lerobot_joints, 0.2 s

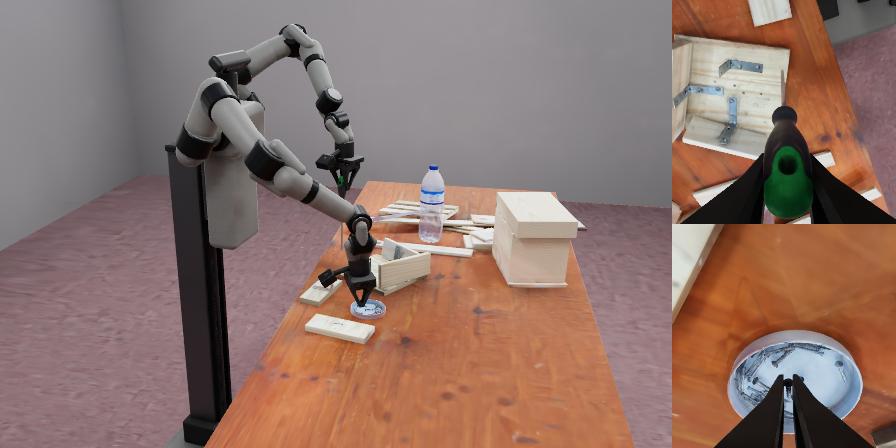R joints -60 24 -85 -67 -96 -51 -8, 428 -118 34, 5 5 -100, -56 83 1, 5. L joints -121 49 -113 -122 35 26 -51, 294 118 283, 0 0 -100, -95 30 0, 24. Camera 923 -1647 847, -33 88 -34, 94 35 0
{"right_j1.pos": -60.4, "right_j2.pos": 23.7, "right_j3.pos": -84.8, "right_j4.pos": -67.4, "right_j5.pos": -95.8, "right_j6.pos": -50.7, "right_j7.pos": -8.3, "right_grip.pos": 6, "left_j1.pos": -121.5, "left_j2.pos": 48.8, "left_j3.pos": -113.4, "left_j4.pos": -121.5, "left_j5.pos": 35.3, "left_j6.pos": 26.2, "left_j7.pos": -50.7, "left_grip.pos": 27}

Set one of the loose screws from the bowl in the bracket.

{"right_j1.pos": -60.6, "right_j2.pos": 21.8, "right_j3.pos": -81.9, "right_j4.pos": -64.4, "right_j5.pos": -83.1, "right_j6.pos": -56.3, "right_j7.pos": -18.8, "right_grip.pos": 0, "left_j1.pos": -121.5, "left_j2.pos": 48.8, "left_j3.pos": -113.4, "left_j4.pos": -121.5, "left_j5.pos": 35.3, "left_j6.pos": 26.2, "left_j7.pos": -50.7, "left_grip.pos": 15}
